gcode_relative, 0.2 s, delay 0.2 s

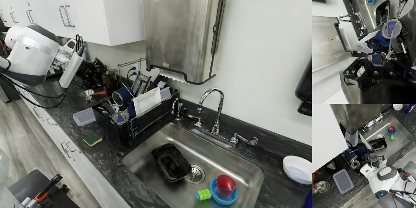R 513 95 475, 68 -40 -62, -43 47 -77, 46. Camera 67 -451 742, 72 46 -51, 52 -85 -3

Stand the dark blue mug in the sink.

G91 G1 X10.5 Y10.0 Z-13.7 A-2.2 B-0.9 C4.0 S45.4
